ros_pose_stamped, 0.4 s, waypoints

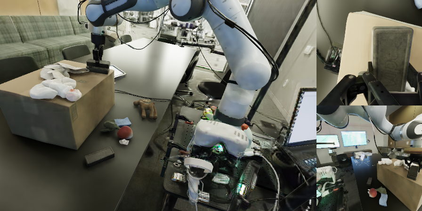R 748 -149 323, 4 0 -100, -34 94 -1, 52. Camera 199 652 664, 15 -83 -53, -95 -28 16
pose: {position: {x: 0.7478, y: -0.1492, z: 0.3227}, orientation: {x: -0.172, y: 0.985, z: -0.004, w: 0.017}}
gripper: {position: 0.0519}

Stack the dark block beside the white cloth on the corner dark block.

pose: {position: {x: 0.7529, y: -0.1502, z: 0.3204}, orientation: {x: -0.181, y: 0.983, z: 0.003, w: 0.022}}
gripper: {position: 0.0121}
